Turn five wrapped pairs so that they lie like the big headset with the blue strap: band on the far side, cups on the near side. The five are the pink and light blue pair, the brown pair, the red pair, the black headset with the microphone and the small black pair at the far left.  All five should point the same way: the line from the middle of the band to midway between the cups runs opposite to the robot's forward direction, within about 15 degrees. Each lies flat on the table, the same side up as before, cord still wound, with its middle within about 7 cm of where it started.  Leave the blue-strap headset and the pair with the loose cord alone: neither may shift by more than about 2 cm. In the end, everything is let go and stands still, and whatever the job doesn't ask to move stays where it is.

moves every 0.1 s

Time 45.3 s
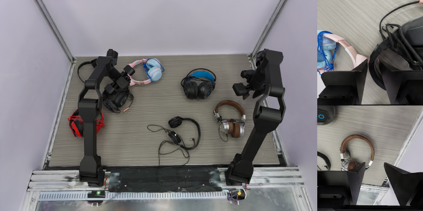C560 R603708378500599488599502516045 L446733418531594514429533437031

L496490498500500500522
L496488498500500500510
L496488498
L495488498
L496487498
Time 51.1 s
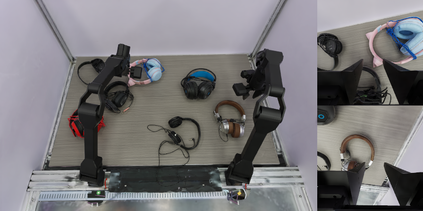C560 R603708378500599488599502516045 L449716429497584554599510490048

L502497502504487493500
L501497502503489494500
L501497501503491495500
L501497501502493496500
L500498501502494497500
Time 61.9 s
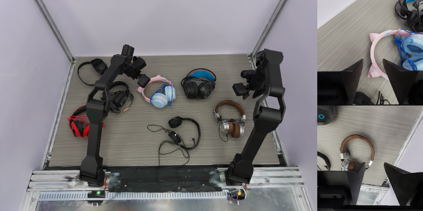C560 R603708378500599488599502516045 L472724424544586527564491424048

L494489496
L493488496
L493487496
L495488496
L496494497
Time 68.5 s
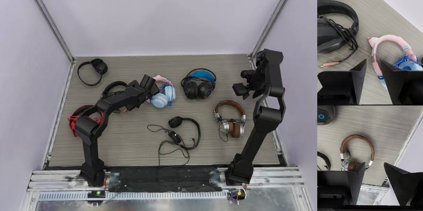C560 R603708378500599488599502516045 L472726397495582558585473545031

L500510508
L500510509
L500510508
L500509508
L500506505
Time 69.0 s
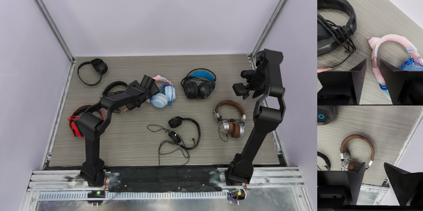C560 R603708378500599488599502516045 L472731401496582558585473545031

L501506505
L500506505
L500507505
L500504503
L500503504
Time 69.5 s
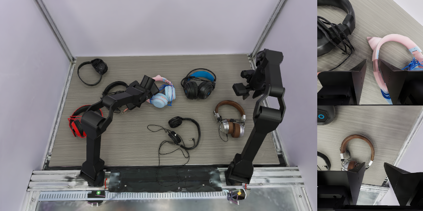C560 R603708378500599488599502516045 L472734403496582558585473545031

L500504504
L500505503
L501503503
L501503502
L500501502500500500469
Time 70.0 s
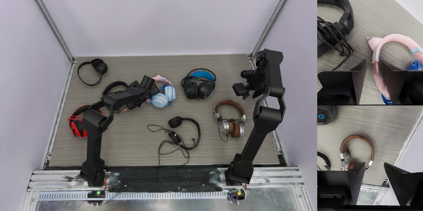C560 R603708378500599488599502516045 L472736404496582557585473545024

L500501501500500501469
L501500501500500500483
L501499501500500500494
L500499501500500500494
L500499501501500500494
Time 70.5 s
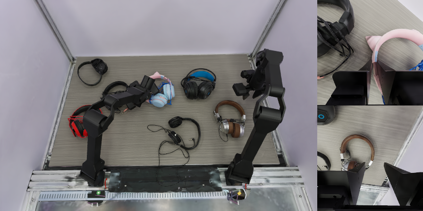C560 R603708378500599488599502516045 L471736404495582557585474545007

L500496500
L501492500
L500488500
L501485500
L500491500
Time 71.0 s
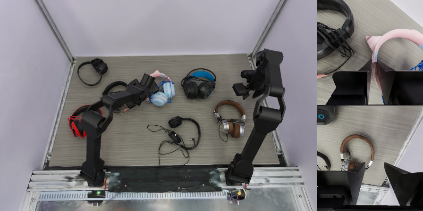C560 R603708378500599488599502516045 L471732404495582557585474545007

L500496501
hold
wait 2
L500498505500502499494
L498496511500504500494
L496495514500505500494
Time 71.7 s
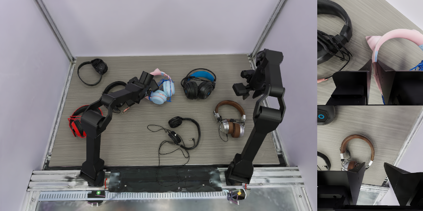C560 R603708378500599488599502516045 L471731407497582558587473542007

L499496513499506500494
L498496513499506500494
L498496513500506500494
L497496514500505501494
L497497513500505501494
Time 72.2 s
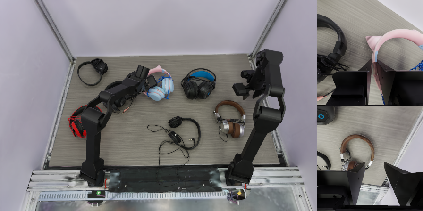C560 R603708378500599488599502516045 L470729413502582557590474534007

L497496513500505500494
L497496513500506500494
L498495514500506500494
L498497513500506501494
L498496513501505500494
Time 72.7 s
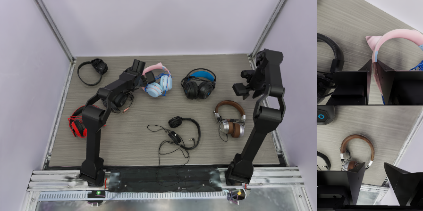C560 R603708378500599488599502516045 L468727420507582556593474525007

L498496513501505500494
L497496514500505500494
L497495513500506500494
L497497512500506500494
L496497513501506501494
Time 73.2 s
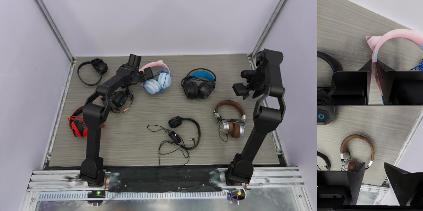C560 R603708378500599488599502516045 L467726426513582556595474516007

L496499513501506500494
L495500512500506500494
L493502511500506501494
L494502511500506501494
L492504511500506501494
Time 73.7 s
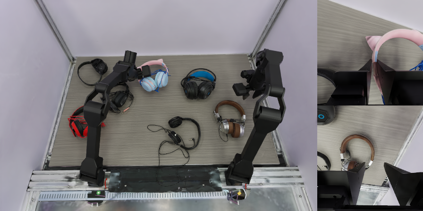C560 R603708378500599488599502516045 L464727432518582554596474507007

L492503511500506500494
L493503511500507500494
L493504511499507500494
L492503511500506500494
L492502511500506500494
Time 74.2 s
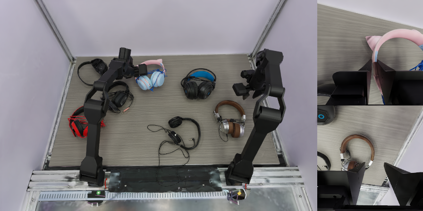C560 R603708378500599488599502516045 L460729438524582551596474496007

L492503512500506501494
L493503511500507501494
L492503511501506500494
L494504509501506500494
L494506509500506500494
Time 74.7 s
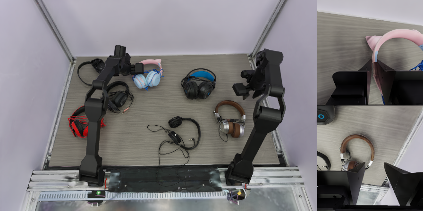C560 R603708378500599488599502516045 L456731443529582549596474486007

L493505509500506500494
L496508506500504500494
L498510504
L498509502
L500507501
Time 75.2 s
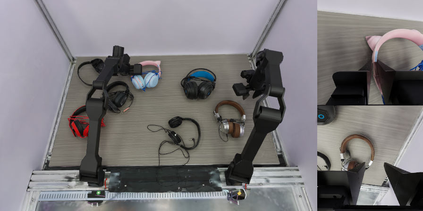C560 R603708378500599488599502516045 L455735445532582547595474482006

L500505500
L501503500
L500502499500501500516
L500501500500501500516
L500500500500501500515
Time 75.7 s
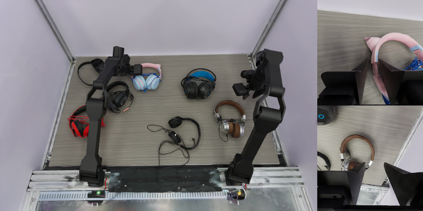C560 R603708378500599488599502516045 L455735446532582548595474481024

hold
L500502499
hold
hold
L498496498500500500509
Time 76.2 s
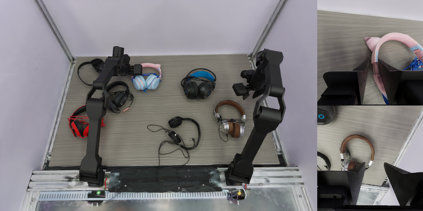C560 R603708378500599488599502516045 L455735445532582547595474481024

L496492495500500500509
L496490493500500500505
L495489493
L495489493
L496490493
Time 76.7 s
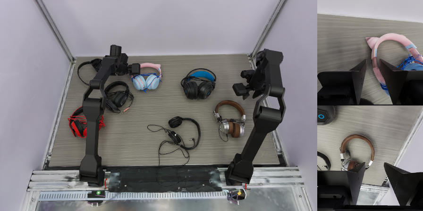C560 R603708378500599488599502516045 L453730442532582548595474481031

L496490493
L495490493
L495490493
L495489493
L495489493
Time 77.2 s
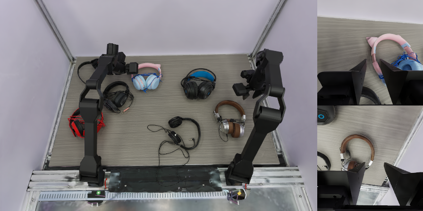C560 R603708378500599488599502516045 L451725439532582548595474481031

L495489493
L494489493
L496489493
L495490493
L494489493
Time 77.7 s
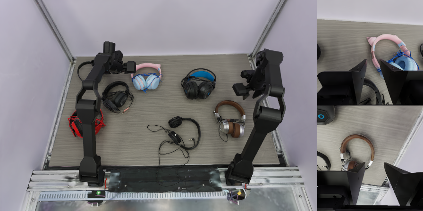C560 R603708378500599488599502516045 L448719436532582548595474481031

L497494496
L499499499
hold
hold
hold
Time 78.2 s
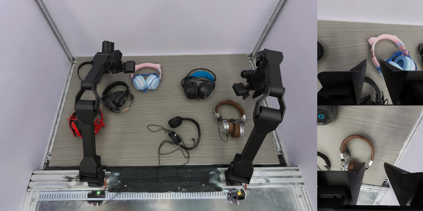C560 R603708378500599488599502516045 L448718436533582548595474481031

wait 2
L491500499500500504500
L469502496500500515500
L443502490499501527500
L425499483497503536500
L421496477494504538500
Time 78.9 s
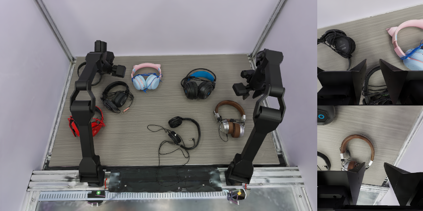C560 R603708378500599488599502516045 L425718431502590545597510476031

L432494475492504533500
L455493482493503521500
L481497491496501508500
L496500498
hold
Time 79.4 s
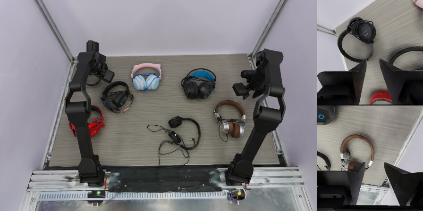C560 R603708378500599488599502516045 L409716425481590538590531470031

hold
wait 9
L500504502500499501506
L501510504500500500506
L500512506
L499512505
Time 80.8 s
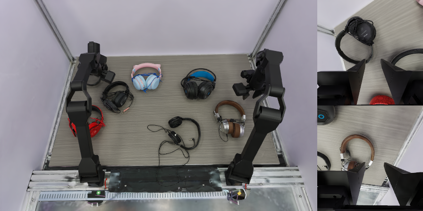C560 R603708378500599488599502516045 L409719426481590539591531471037

L499511505
L497512505
L497511506
L497512505
L498511505
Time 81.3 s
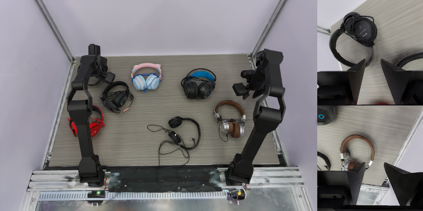C560 R603708378500599488599502516045 L408725429481590538591531471037

L498512505
L498511505
L498510505
L497511506
L497511505
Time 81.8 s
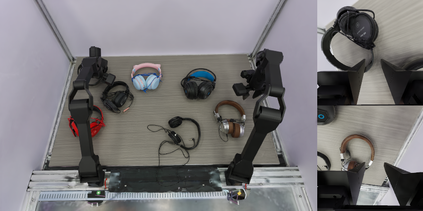C560 R603708378500599488599502516045 L407731431481590538591531471037

L499507504
L499507503
L498506504
L499508503
L499504502
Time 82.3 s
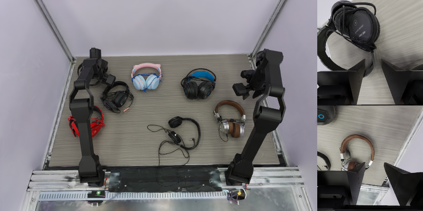C560 R603708378500599488599502516045 L406734433481590538591531471037

L499504502
L500505502
L498505502
L499503502
L499503501
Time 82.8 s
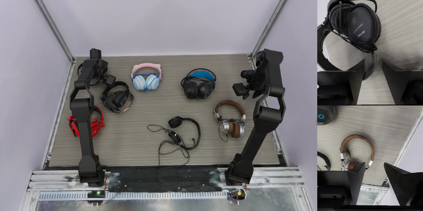C560 R603708378500599488599502516045 L406736433481590538591531471037

L500502500500500501463
L500502500500500501463
L500501500500500500478
L500501500500500500495
hold
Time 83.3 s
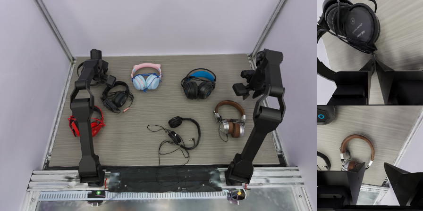C560 R603708378500599488599502516045 L406737433481590538591531471005

hold
L499495500
L500492499
L500488500
L500487500
L500491501
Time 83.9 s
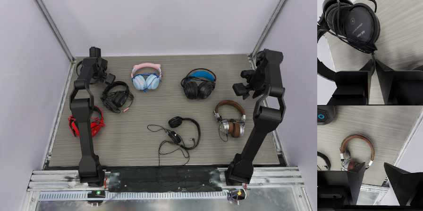C560 R603708378500599488599502516045 L406733433481590538590531471005

L500496501
hold
hold
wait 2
L498500499499508500496
L496501496498516501496
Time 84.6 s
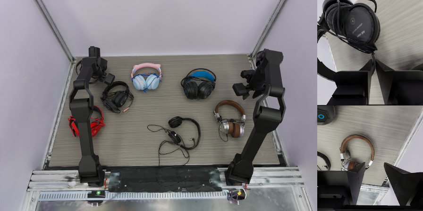C560 R603708378500599488599502516045 L405733433483591539588531465005

L495500495498519501496
L496500496499519500496
L497499497500519500496
L496499497500520500496
L496500496500520501496
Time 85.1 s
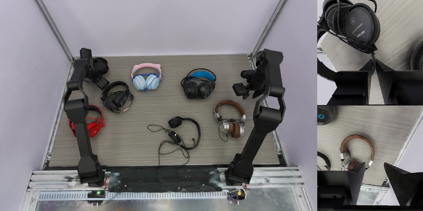C560 R603708378500599488599502516045 L403733431497591540572530437005

L497499496500519501496
L496499496500519501496
L496500496500520501496
L495499496501519501496
L496500495500519501496
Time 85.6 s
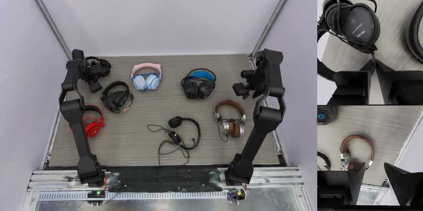C560 R603708378500599488599502516045 L400733429510591539547530417005

L495501495499519501496
L496498497500519501496
L496500497500519501496
L496501496500518500496
L497502496501517499496
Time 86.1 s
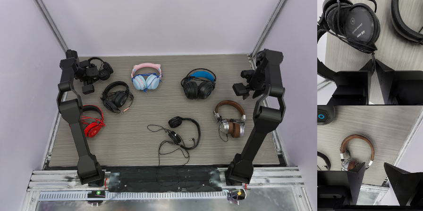C560 R603708378500599488599502516045 L398733427522591534519530406005

L497503496501516499496
L497505498501511500496
L498507499501507500496
L500507500501503500496
L500506501
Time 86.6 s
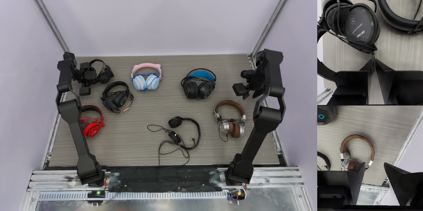C560 R603708378500599488599502516045 L397736426528591531505531405005

L500505500
L501502500
L500502500500500500516
L501500500500500500516
L500500500500500500514
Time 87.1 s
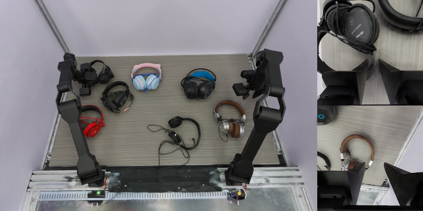C560 R603708378500599488599502516045 L397737426528591531505531405022

hold
hold
hold
hold
L499496498500500499517
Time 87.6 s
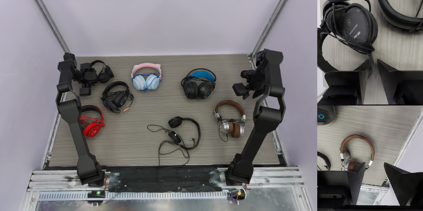C560 R603708378500599488599502516045 L397737426528591531505531405024

L498492497500500500517
L496488496500500500508
L496488496
L496488495
L496489495
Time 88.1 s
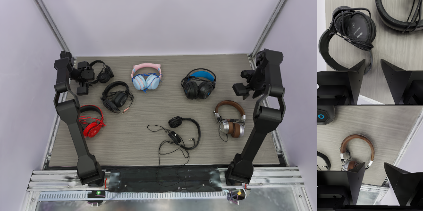C560 R603708378500599488599502516045 L395731424528591531505531405037

L496488496
L496488496
L496488495
L497489496
L497489496
